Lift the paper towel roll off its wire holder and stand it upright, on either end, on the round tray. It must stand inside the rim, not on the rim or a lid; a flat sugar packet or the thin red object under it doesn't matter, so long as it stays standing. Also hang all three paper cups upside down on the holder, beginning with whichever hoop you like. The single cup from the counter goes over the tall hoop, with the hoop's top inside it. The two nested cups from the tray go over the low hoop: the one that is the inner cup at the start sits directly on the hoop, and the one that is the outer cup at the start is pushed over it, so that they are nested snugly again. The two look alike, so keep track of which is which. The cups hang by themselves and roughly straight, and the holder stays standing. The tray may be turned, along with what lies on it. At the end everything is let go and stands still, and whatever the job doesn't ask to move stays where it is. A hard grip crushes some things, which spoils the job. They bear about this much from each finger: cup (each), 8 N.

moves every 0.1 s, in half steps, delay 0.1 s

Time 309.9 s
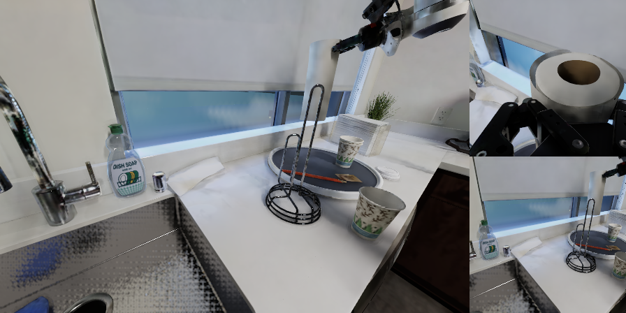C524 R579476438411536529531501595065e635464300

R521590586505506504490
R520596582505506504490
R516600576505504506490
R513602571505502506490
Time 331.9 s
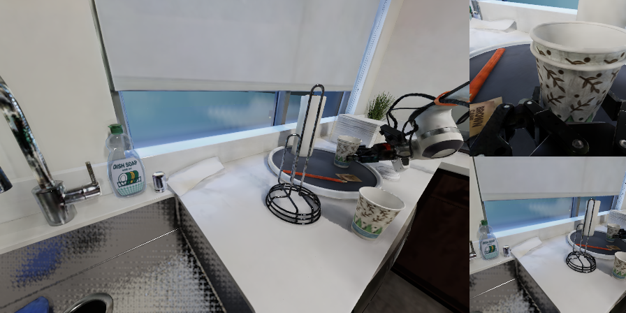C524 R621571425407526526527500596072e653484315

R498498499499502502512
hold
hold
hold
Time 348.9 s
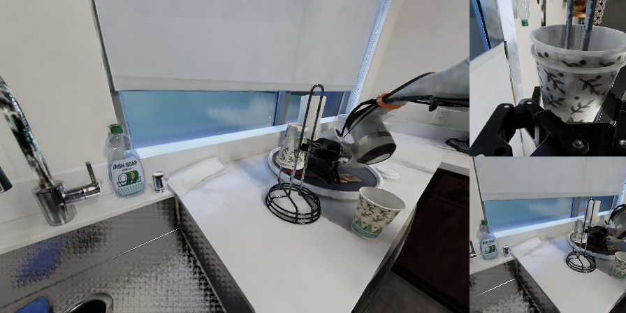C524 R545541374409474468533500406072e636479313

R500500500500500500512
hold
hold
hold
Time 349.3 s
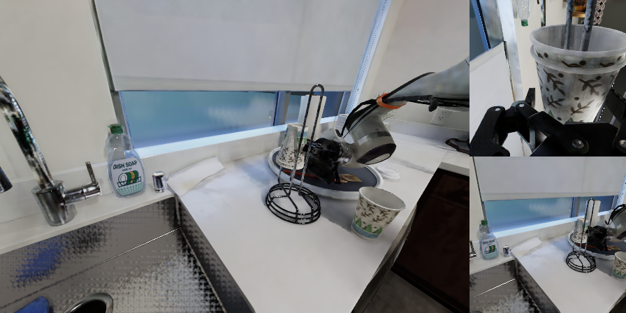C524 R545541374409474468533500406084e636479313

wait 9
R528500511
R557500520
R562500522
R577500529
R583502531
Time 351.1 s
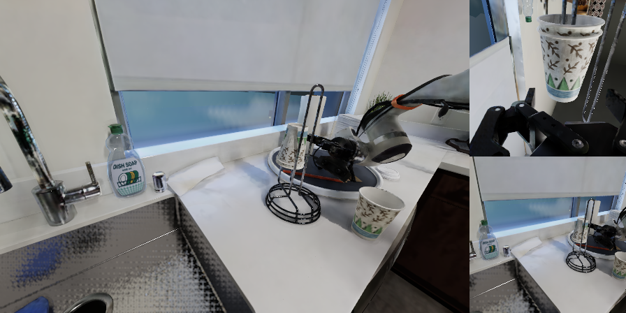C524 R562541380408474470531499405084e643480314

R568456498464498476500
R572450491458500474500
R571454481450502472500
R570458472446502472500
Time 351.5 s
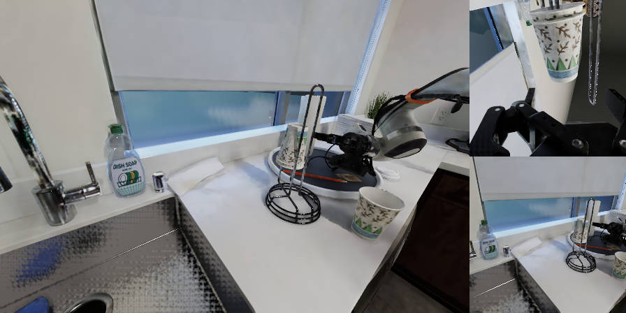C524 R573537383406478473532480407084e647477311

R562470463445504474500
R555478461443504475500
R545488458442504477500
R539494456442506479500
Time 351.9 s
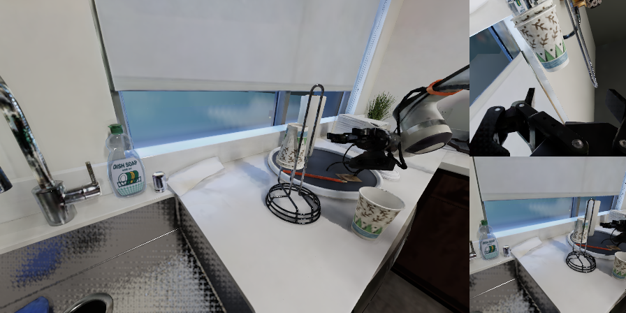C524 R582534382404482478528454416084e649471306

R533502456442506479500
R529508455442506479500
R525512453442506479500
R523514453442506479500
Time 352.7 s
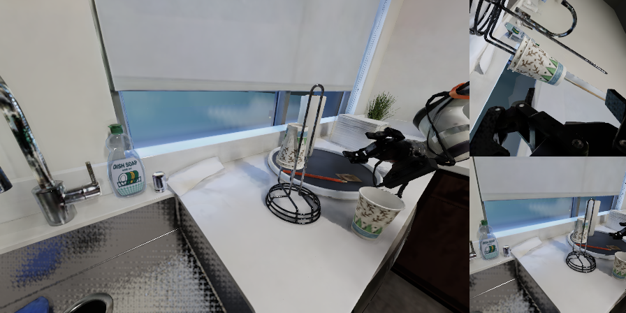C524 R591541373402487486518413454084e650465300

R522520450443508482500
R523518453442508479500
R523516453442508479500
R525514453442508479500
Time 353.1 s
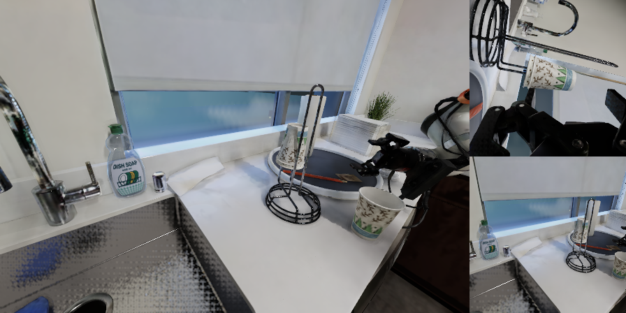C524 R594547368401491490511403479084e651463298

R527510454443508480500
R527510454443508480500
R529508457443508480500
R529508457443508480500
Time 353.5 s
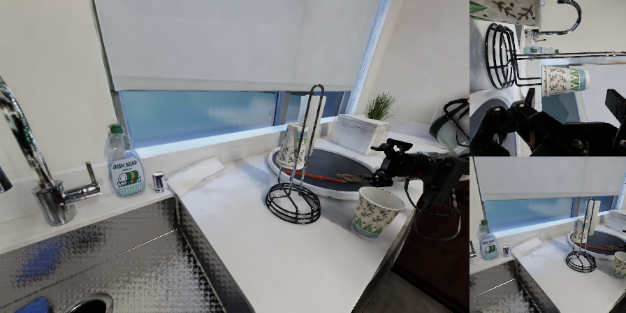C524 R597551363400497492503400507084e651461295

R530506457443508480500
R530504457444510478500
R530504459444510478500
R528502459444510478500
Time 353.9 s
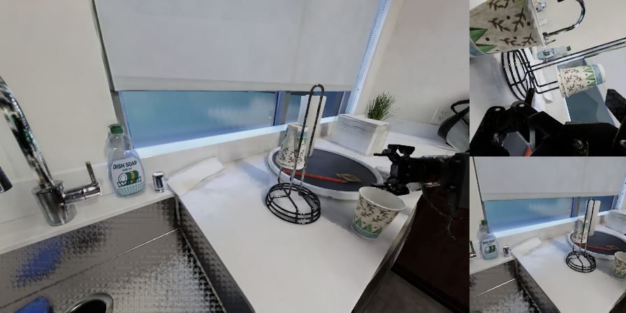C524 R601555359400504493494406533084e651459293

R524502457443510480500
R522502457443510480500
R519504454443510480500
R517506453443510482500
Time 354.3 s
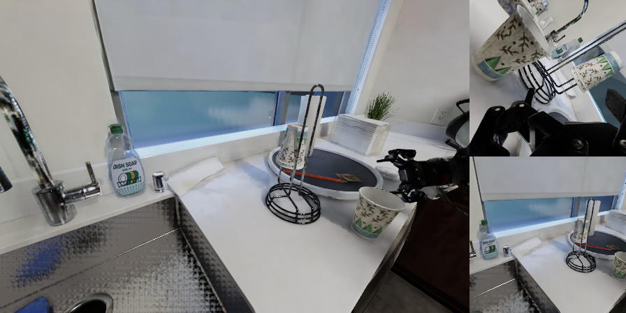C524 R605559355401511492487419558084e651457290

R515506452443510482500
R511508453443510482500
R507508452443510482500
R505508451445510482500
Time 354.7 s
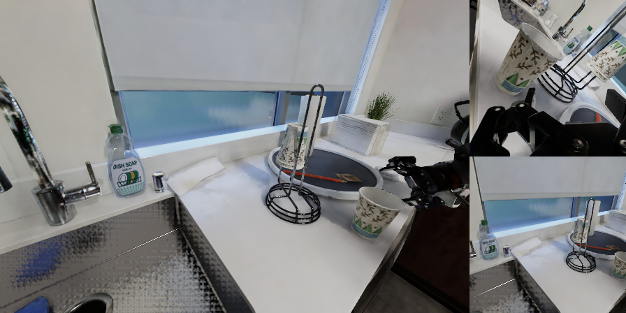C524 R607562350402516490482440578084e651456289

R501510450445510482500
R501510452445510480500
R498502461461508485500
R497498463462508486500
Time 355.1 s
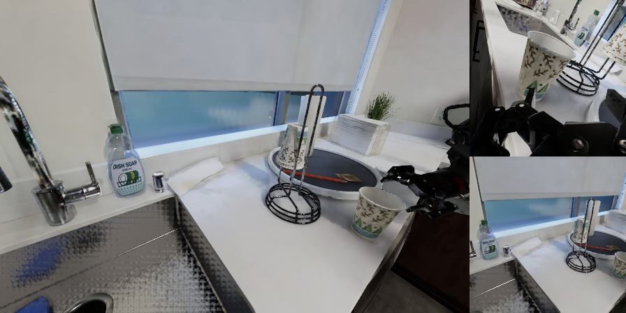C524 R608566345403520487480464591084e651456288

R498496466466508487500
R500496466466508487500
R499494470475508488500
R501494471475508488500
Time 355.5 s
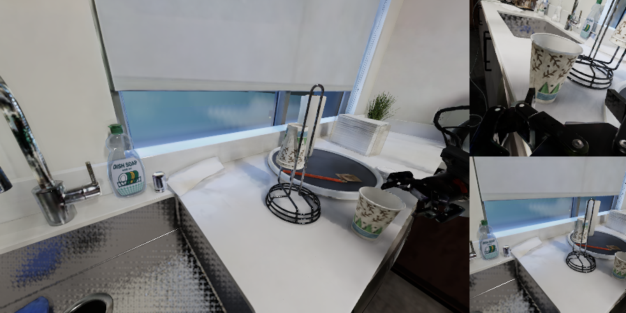C524 R608568342404521484480479596084e651456288

R501494471473508487500
R501492469471508486500
R501492469471508486500
R500488473480506490500
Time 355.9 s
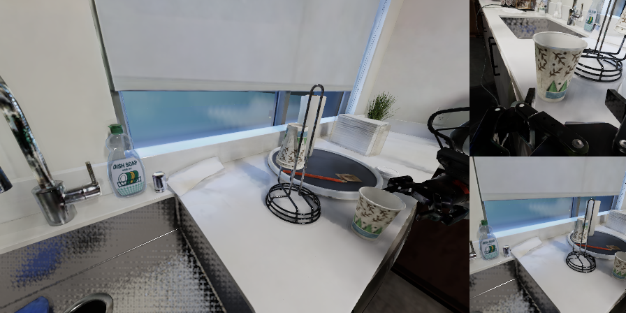C524 R609570340404523482480492598084e650456288

R498486479488506492500
R497484482494506494500
R497484484495506494500
R497484484495506494500
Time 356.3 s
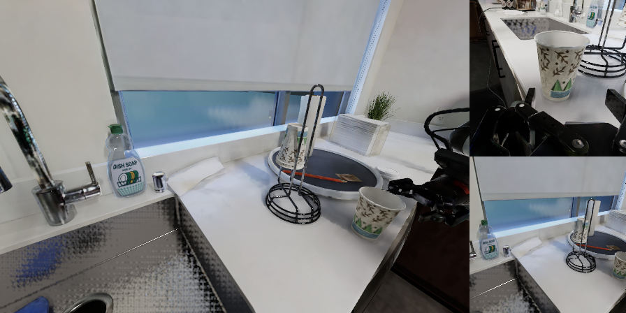C524 R609571339405523481480498598084e650456288

R499484485495506494500
R498482487497506495500
R499482491
R497484497
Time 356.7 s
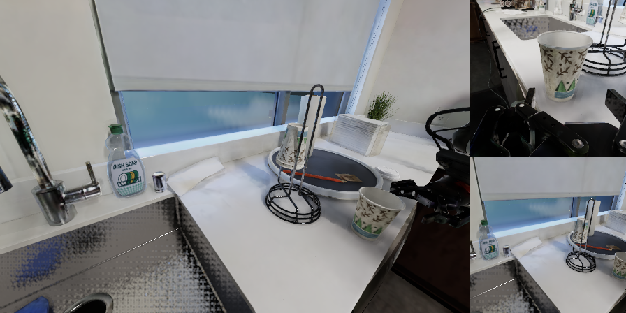C524 R609570337405525482481501598084e650455286

R497490501
R498496506
R500504506
R500506506
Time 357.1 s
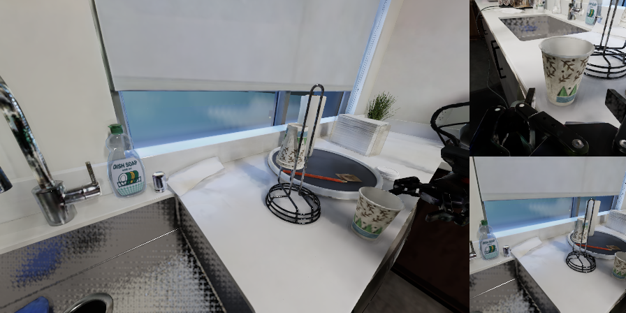C524 R609568336405526483482500598084e649453282

R500506506
R500506506
R500506506
R500506506
R500506506
R500506506
R500506506
R499504508
R501500509
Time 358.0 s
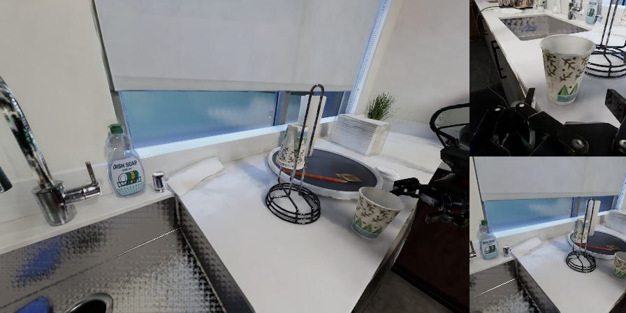C524 R609568336405526483483501598084e649453283

R499498508
R501498504
hold
hold
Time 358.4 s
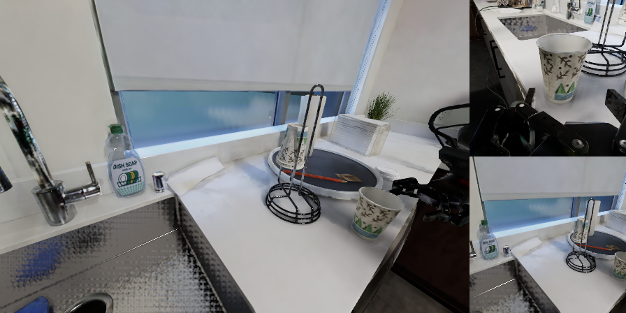C524 R609569337405526484483501599084e649453284

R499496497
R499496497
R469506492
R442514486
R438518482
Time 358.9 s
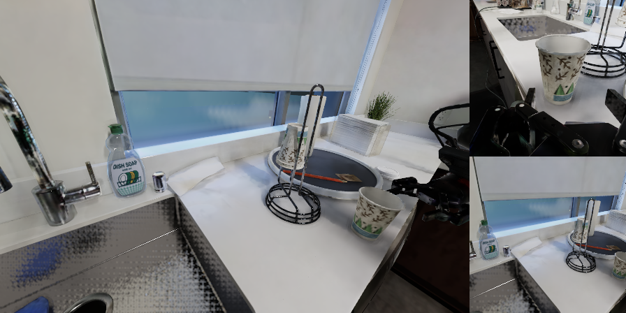C524 R608568338405525484483500599084e649453284

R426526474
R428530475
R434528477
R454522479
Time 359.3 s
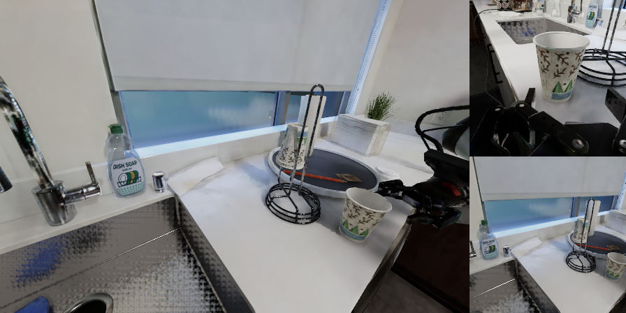C524 R597571336404524483482500598084e646454285

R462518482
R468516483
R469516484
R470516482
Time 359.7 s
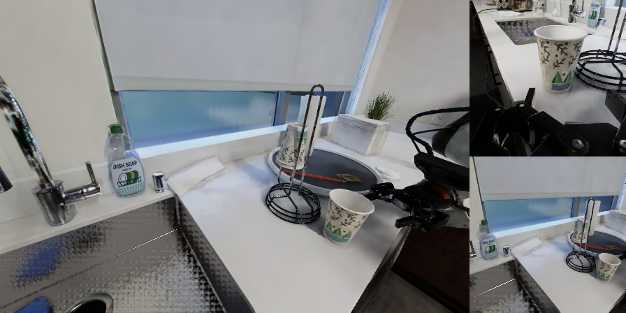C524 R591572335404524483482500598084e644454286

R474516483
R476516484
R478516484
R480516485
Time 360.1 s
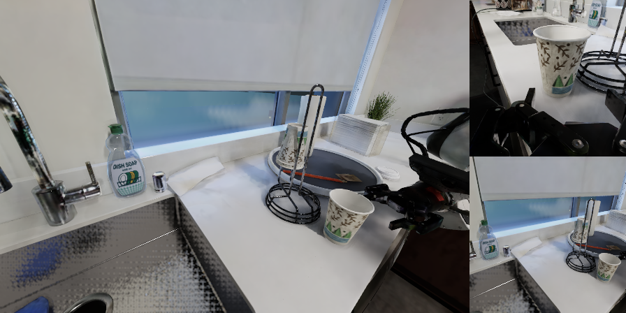C524 R588573334404524483482500598084e643454286

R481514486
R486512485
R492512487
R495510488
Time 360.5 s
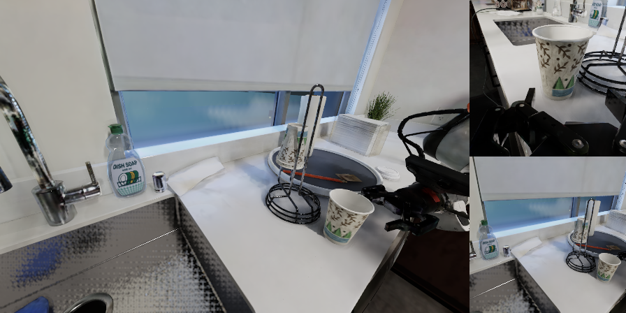C524 R585574334404524483482500598084e642454286

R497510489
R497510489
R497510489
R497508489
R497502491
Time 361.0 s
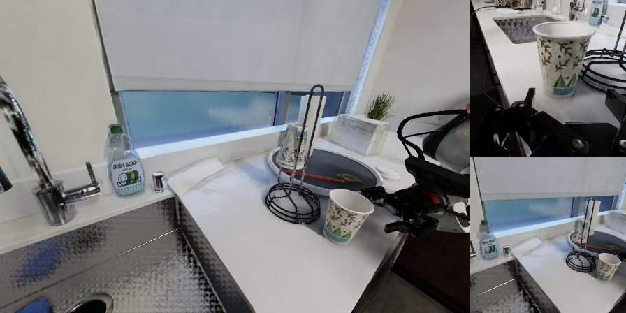C524 R585575333405525483483500598084e642454286

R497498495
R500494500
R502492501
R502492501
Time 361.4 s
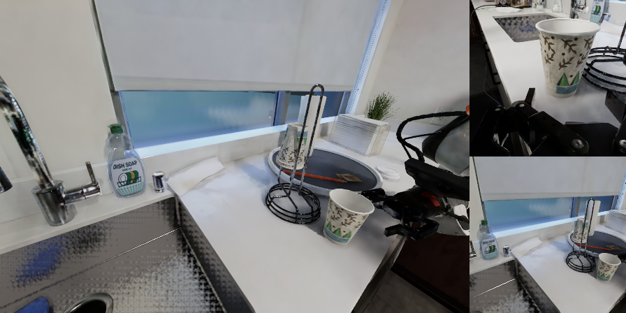C524 R585576332405525483483500598084e642454286

R474492496
R447492489
R449494488
R441496481
R445496482
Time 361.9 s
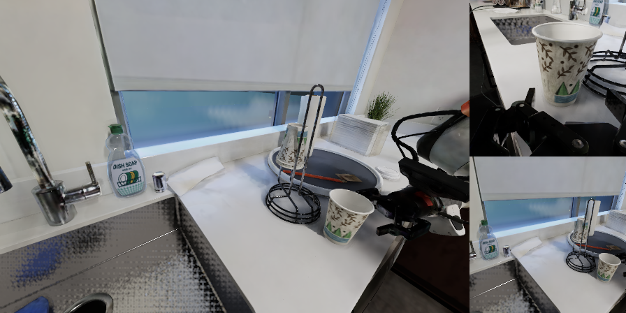C524 R579576332405525484483500599084e640454285

R448496486
R464496488
R470494490
R475494492
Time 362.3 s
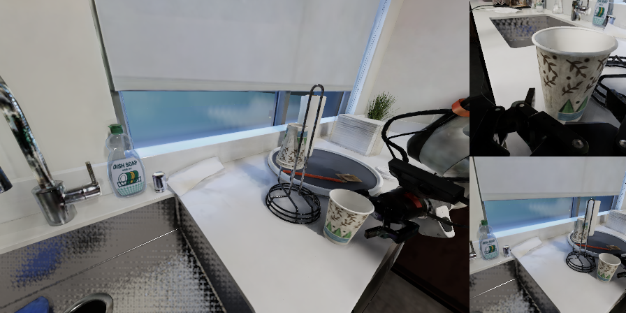C524 R571576330405525483483500598084e638453285

R475494494
R475494492
R477494493
R479494493
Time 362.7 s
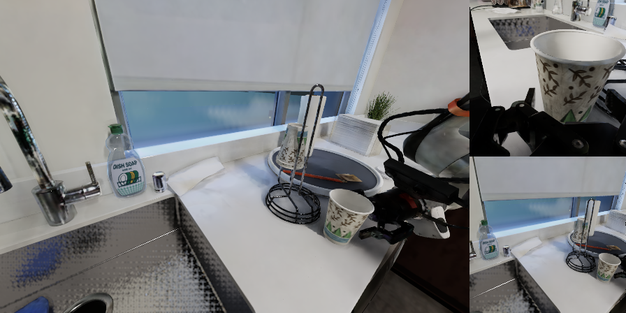C524 R568576329405525483483500599084e637453284

R479494493
R481494494
R485494493
R491494495
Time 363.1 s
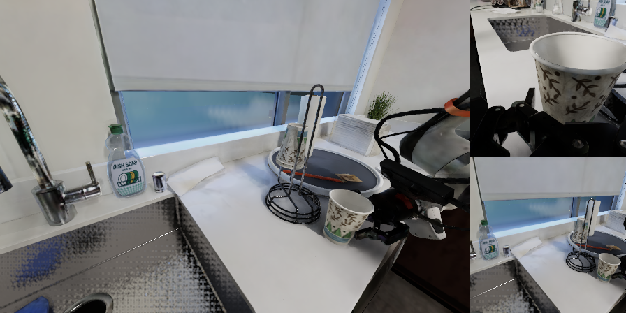C524 R565576329405525483483500599084e636453284

R497494497
R498492499
R498492499
R498494499
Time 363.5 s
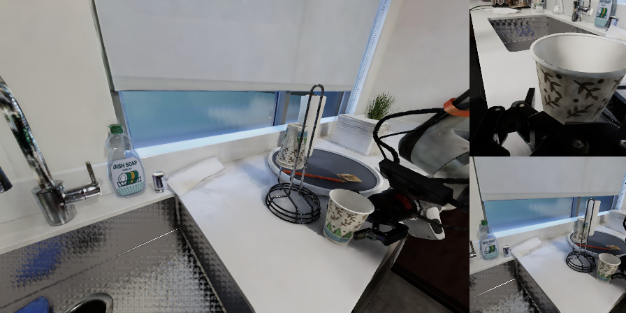C524 R564576329405526483483500598084e635453284

R499494497
hold
hold
hold
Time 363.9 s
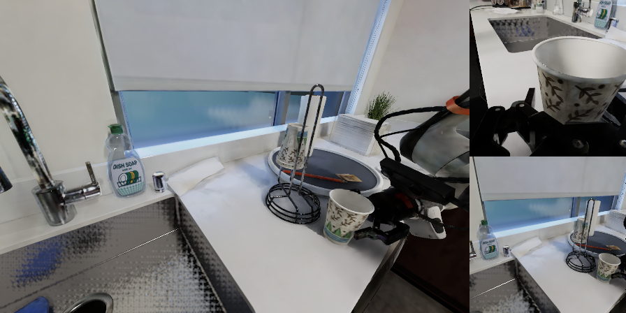C524 R564575328405526483483499598084e635452283

hold
hold
R505502504
R510504507
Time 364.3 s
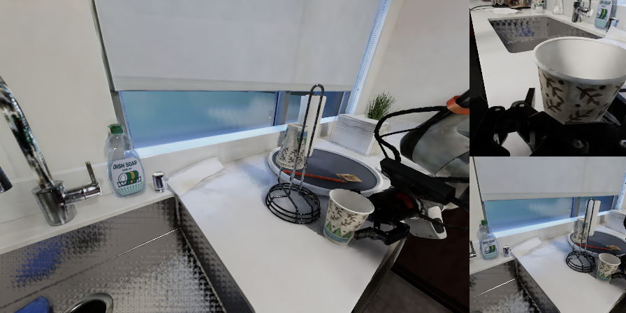C524 R564575328405526483483500599084e635452283

R510504507
R511502506
R511502506
R509502505
R509502505
R509502505
R509502505
R508502502
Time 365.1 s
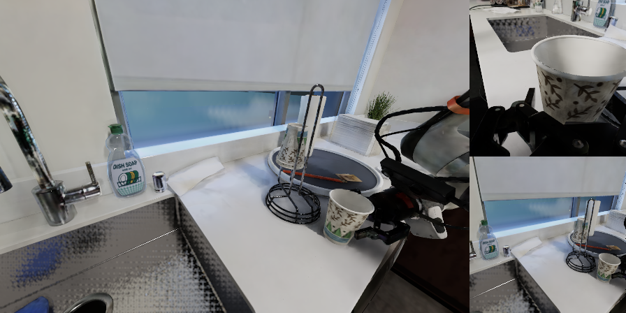C524 R565575329405526484484500599084e636452283

R504500501
hold
hold
hold
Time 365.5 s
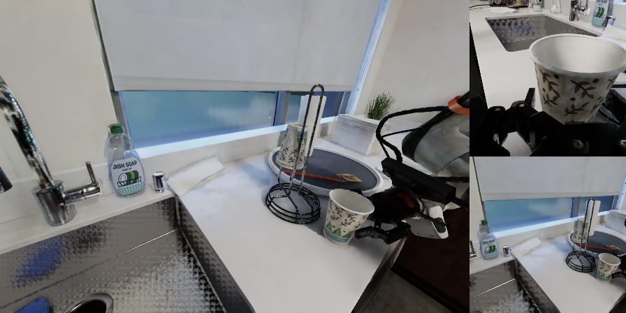C524 R565575329405526485484500599084e636452283

R501502498500496500488
R500502500500496500488
R500502500500498500488
hold
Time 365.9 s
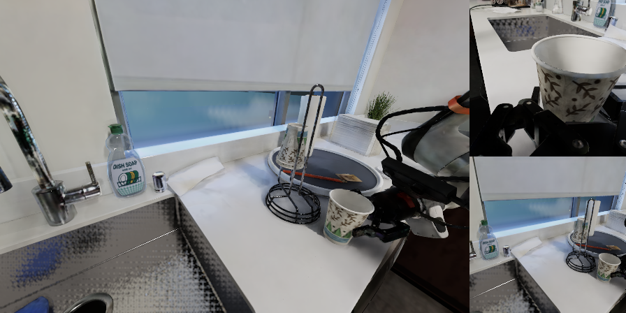C524 R565575329405526484483500599072e636452283

hold
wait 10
R499458502
R499412502
R500384500
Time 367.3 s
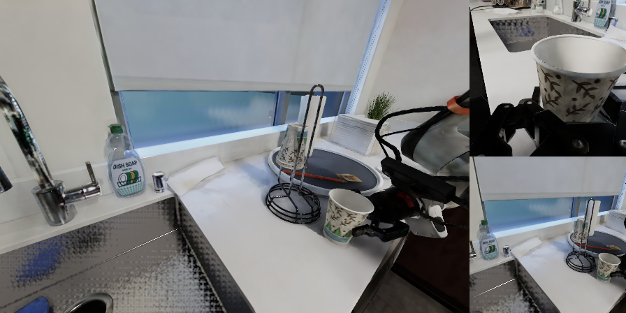C524 R565574329405525483482500598072e636452282

R503364497
R505376491
R507394483
R507430477
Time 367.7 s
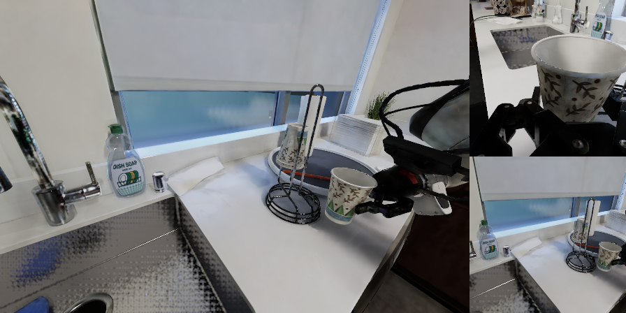C524 R564560332405525482481501598072e637448273

R507460473
R506478475
R505488477
R506488481
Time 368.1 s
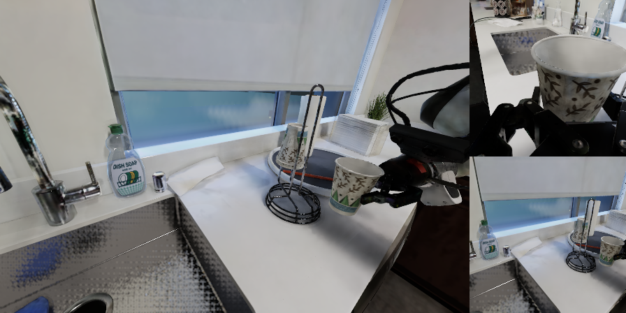C524 R565555331405526482482500598072e638446266

R505486483
R505484485
R504482489
R504484495
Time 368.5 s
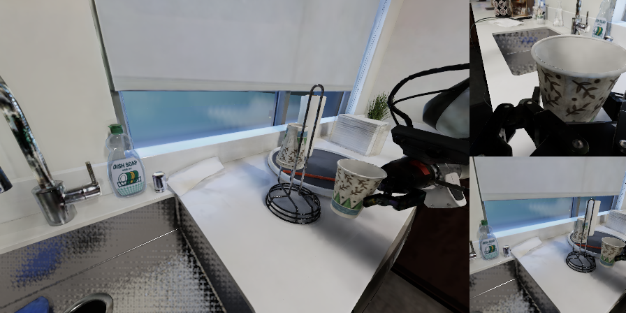C524 R565554329405526482482501598072e638446265

R503490499
hold
R499504504
R498508506
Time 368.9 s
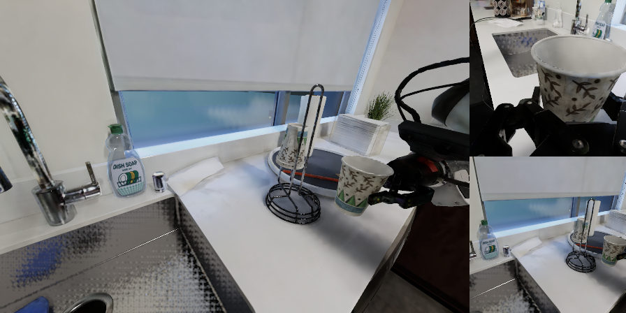C524 R566552328405526483482499598072e638445261

R498508506
R498508506
R498508506
R496508505
R496506505
R496506505
R496506505
R496506505
R496504505
R496500507
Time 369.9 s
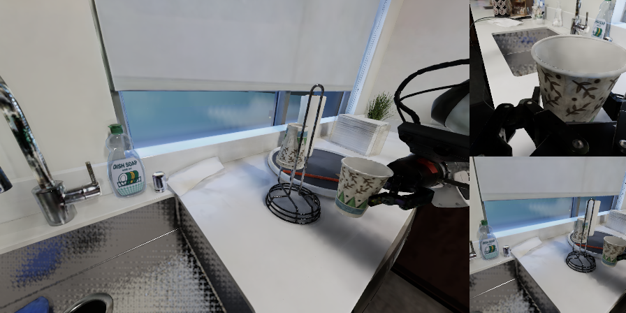C524 R566553328405526483483500599072e638445261

R496498507
R496496505
R497498503
hold
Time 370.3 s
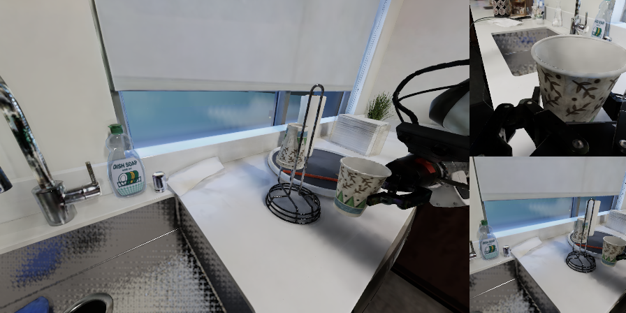C524 R566553329405526483483500598072e638445262

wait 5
R504480528516502503500
R509460557532502504500
R513442586544504506500
R517432600551506506500
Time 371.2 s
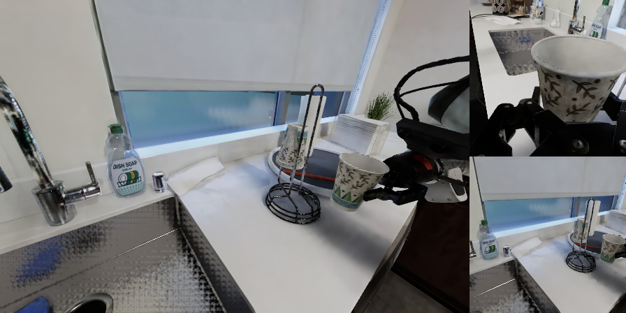C524 R565551333405526485483492598072e638445262

R517426604555506505500
R518426602555506505500
R519428598555504505500
R522428597555504505500
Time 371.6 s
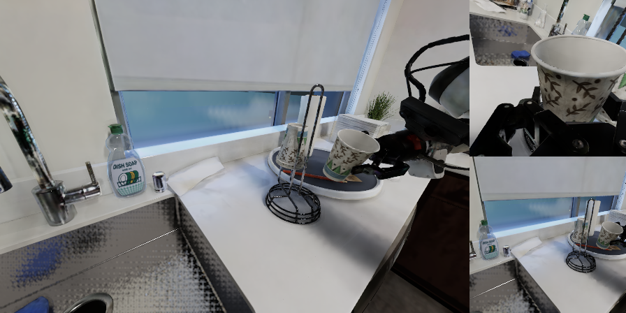C524 R567541348404526494485466593072e639445262

R520430595555504505500
R518432596554506507500
R509434595554506507500
R501436595554504507500
